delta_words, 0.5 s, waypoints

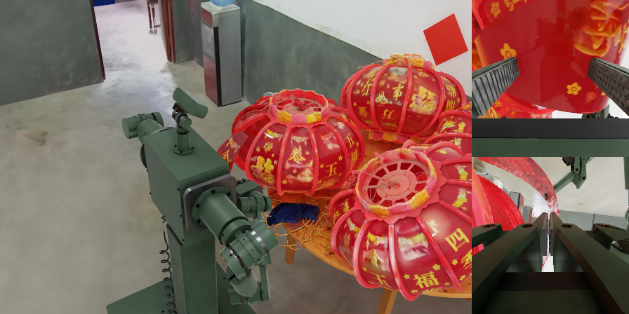R -16 1147 1491, -36 36 86, -89 14 -44, 1. L -2 1237 1582, 59 -75 30, -68 -66 -32, 85. Base. Head 0 34. Camera 1298, 0 56 83, 100 0 0

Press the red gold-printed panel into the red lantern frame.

R up 23 tipaway 0 close 1 L up 24 tipaway 0 open 1 B500500500
